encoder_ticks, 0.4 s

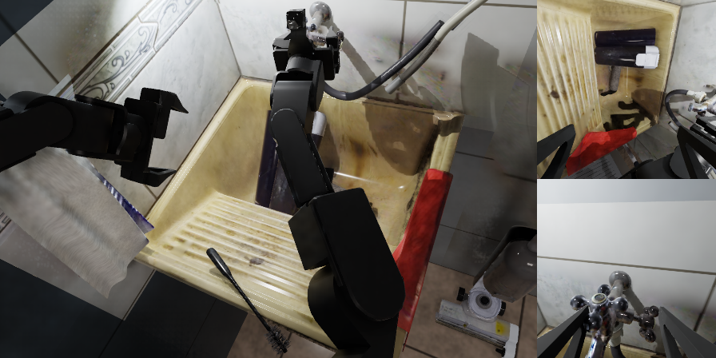R joints -88 -8 60 -37 -56 -27 19, 764 69 558, 97 22 -1, 22 -97 -1, 66. L joints -16 -171 8 95 -91 34 10, 471 201 545, 57 -2 -82, 82 2 57, 99. Camera 211 -217 986, 44 41 -80, 43 -88 -21
1042,1955,2732,1622,1411,1736,2260,66,1861,97,2140,3130,1016,2440,2160,99

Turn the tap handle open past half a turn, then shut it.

1046,1989,2729,1599,1399,1785,2256,55,1861,93,2142,3130,1021,2440,2162,99
